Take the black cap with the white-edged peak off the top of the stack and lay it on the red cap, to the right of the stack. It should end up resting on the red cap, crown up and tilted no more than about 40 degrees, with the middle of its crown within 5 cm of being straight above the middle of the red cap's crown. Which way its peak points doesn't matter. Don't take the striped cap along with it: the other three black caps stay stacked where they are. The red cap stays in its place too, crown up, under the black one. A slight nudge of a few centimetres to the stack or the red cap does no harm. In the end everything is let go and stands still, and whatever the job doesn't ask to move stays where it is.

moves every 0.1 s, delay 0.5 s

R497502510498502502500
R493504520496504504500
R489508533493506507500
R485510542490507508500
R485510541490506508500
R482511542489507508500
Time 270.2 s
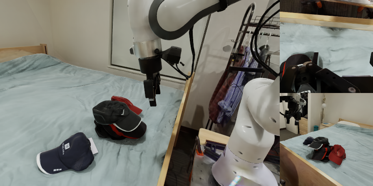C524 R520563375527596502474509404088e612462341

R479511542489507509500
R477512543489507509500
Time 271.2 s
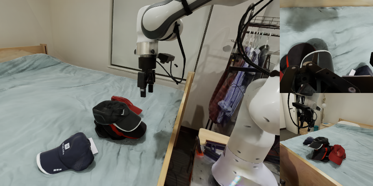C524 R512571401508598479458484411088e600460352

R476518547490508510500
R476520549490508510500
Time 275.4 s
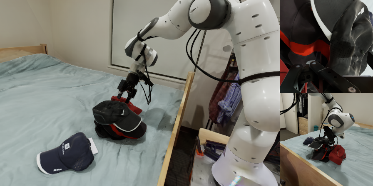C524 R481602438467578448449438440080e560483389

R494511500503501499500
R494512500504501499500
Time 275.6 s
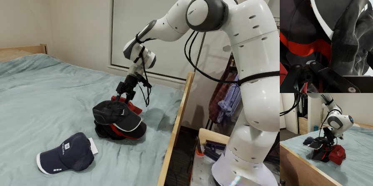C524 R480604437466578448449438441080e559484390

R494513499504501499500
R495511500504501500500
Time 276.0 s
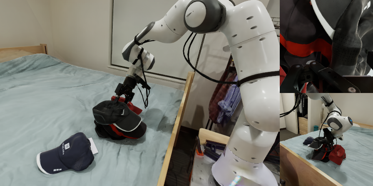C524 R479606437466578447449438441080e558486391

R499505503503501499500
R499504504503501499500
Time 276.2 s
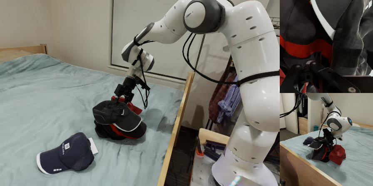C524 R478607436466578447449438441080e557486391

R499504504503501499500
R499504502503501499500
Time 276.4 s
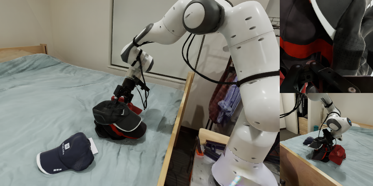C524 R477608436466578447449438441080e557486391

R500503501
R501502499
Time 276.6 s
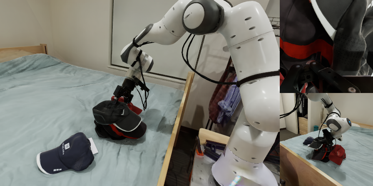C524 R477608436466578447449438441080e557487391

R502501499
R503500499
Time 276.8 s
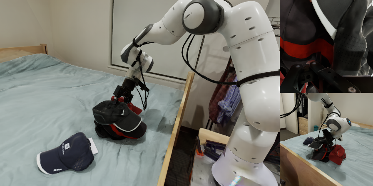C524 R477608436466578448449438440080e557487391

R504500500
R504500499
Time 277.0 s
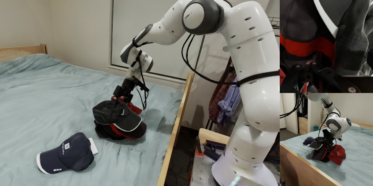C524 R476609437466579449449439440080e557487391

R503499499
R501498499
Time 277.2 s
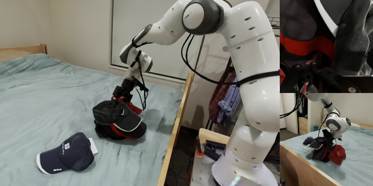C524 R476609437466579450449440439080e556487390

R500498499
R500497499
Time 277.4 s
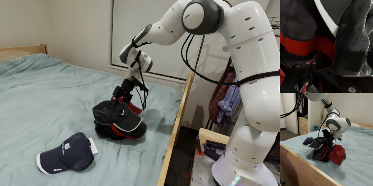C524 R476609437466580450448440439080e556487390

R500497499
R501497500
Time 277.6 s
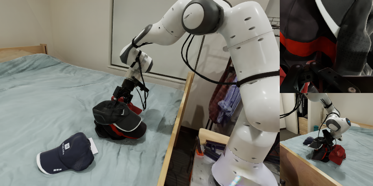C524 R477610437466580450448440439080e556487390

R501498500
R501498500
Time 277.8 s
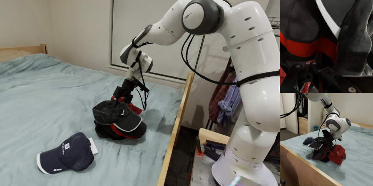C524 R477609437466580450448440439080e556487390

hold
hold
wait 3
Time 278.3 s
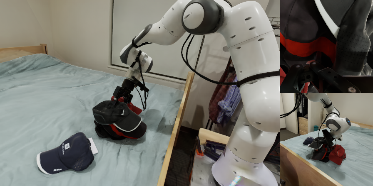C524 R477609437466580450448440439080e556486390

hold
R500500500500500500460
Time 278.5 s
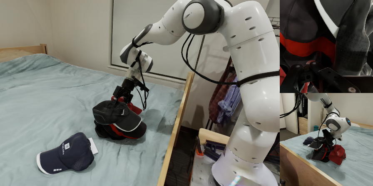C524 R477609437466580450448440440080e556486390

R500500500500500500460
R500500500500500500460
R500500500500500500460
R501502499500500500460
R500502500500500500460
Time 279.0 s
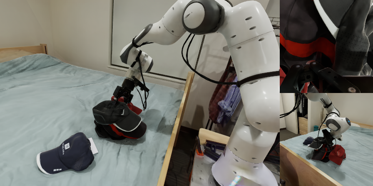C524 R477609437466580450448440440077e557486390

R500501500500500500460
hold
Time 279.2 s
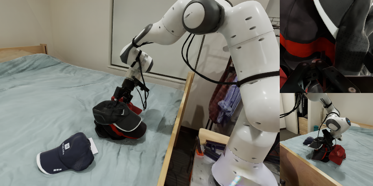C524 R477608437466580450448440440061e557486390

hold
hold
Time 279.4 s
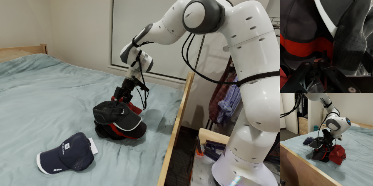C524 R477609436466580450448440440060e557486390

hold
R500492500
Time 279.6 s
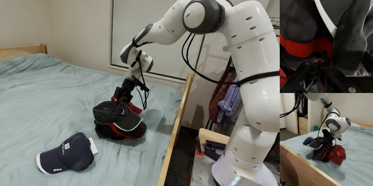C524 R477609436466580450448440440060e557486390

R500483499
R499464498
R499447497
R501430495500501500490
R503419494499502499490
R509421497500509498490
R514427501501516497490
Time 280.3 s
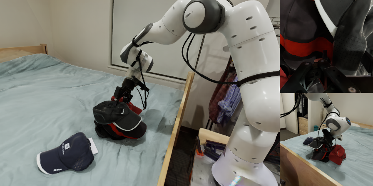C524 R477607437466580451447440440060e557485389

R517444504501521496490
R518458507502524495490
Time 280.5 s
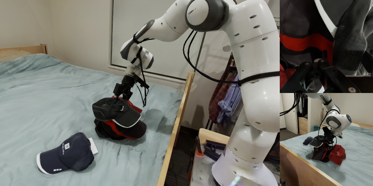C524 R476599438465580452447441439060e560482387

R516473511502525495490
R513482513502526495490
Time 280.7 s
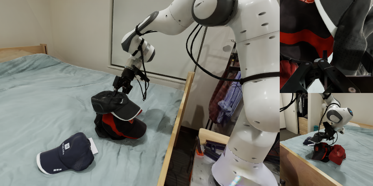C524 R475587438463581454445441441060e564478384

R511489515502526495490
R509492517502526495490
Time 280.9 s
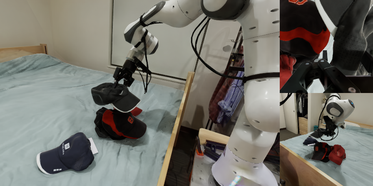C524 R477577440460581458439442446060e569473380

R508494518501526496490
R508494519501526496490
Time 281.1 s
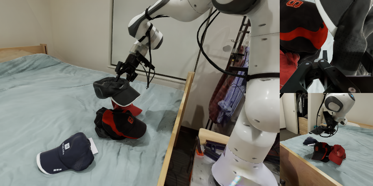C524 R479572442456583465431444454060e573470376

R507495519500526497490
R507495519500527498490
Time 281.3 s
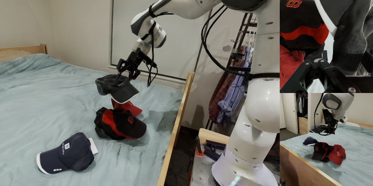C524 R480571445454584472424446464060e575468374

R506495518500527499490
R505495517500526500490
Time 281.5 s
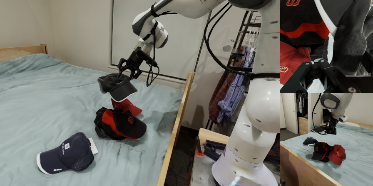C524 R481570448452585479418448474060e577467372

R505495516500526501490
R504496516499526502490
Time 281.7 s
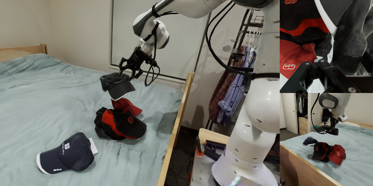C524 R482570451451586486415450486060e578466371

R503497515499526502490
R502498515499526503490
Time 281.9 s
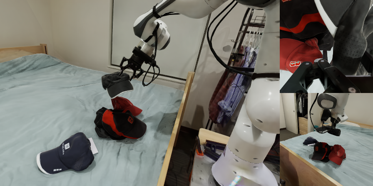C524 R483570455450587494413450498060e579466370

R500499514500527504490
R499500514500527505490
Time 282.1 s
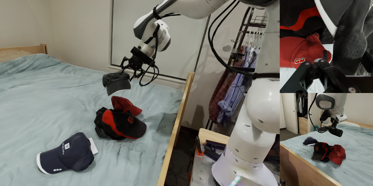C524 R484570458450587501414450510060e579466369

R498502513501526505490
R497503513501526506490
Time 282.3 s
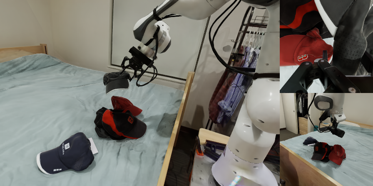C524 R485570460450586508416449521060e579465369

R496506513501526506490
R495510513502526506490
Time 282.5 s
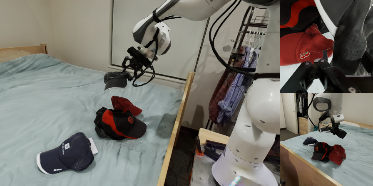C524 R485571464450585517423447535060e579465368

R493514512503526505490
R492517512504526505490
